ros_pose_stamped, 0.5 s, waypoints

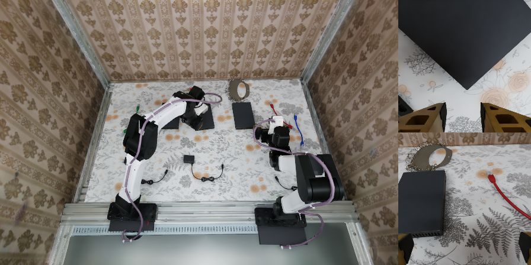R 387 -286 97, 91 1 -41, 2 -100 1, 93. L 411 66 64, 17 -11 -98, -56 -83 0, 31. Camera -161 -9 975, 50 5 -86, 4 -100 -3
right_pose: {position: {x: 0.3871, y: -0.2856, z: 0.0968}, orientation: {x: 0.839, y: 0.011, z: 0.543, w: 0.001}}
right_gripper: {position: 0.0930}
left_pose: {position: {x: 0.4109, y: 0.0659, z: 0.0643}, orientation: {x: 0.951, y: -0.292, z: 0.096, w: 0.029}}
left_gripper: {position: 0.0306}

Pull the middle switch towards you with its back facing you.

right_pose: {position: {x: 0.3872, y: -0.2856, z: 0.0969}, orientation: {x: 0.839, y: 0.010, z: 0.544, w: 0.001}}
left_pose: {position: {x: 0.4037, y: 0.0707, z: 0.0479}, orientation: {x: 0.950, y: -0.303, z: 0.077, w: 0.022}}
left_gripper: {position: 0.0304}
